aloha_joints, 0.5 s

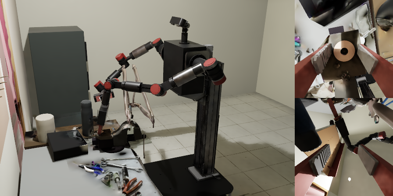R joints -34 64 2 -42 13 -71 -117, 505 -146 215, 19 97 17, -97 16 20, 50. L joints -146 -114 133 -33 -18 78 -24, 586 88 102, 20 -8 -98, -34 -94 0, 48. Camera 864 1674 889, -32 -88 -34, -94 34 0
[-2.545, -1.995, 2.315, -0.570, -0.314, 1.353, -0.416, 0.68, -0.600, 1.119, 0.033, -0.731, 0.234, -1.232, -2.036, 0.71]

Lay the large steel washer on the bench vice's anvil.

[-2.530, -1.966, 2.312, -0.753, -0.309, 1.504, -0.449, 0.68, -0.597, 1.126, 0.032, -0.725, 0.230, -1.237, -2.027, 0.70]
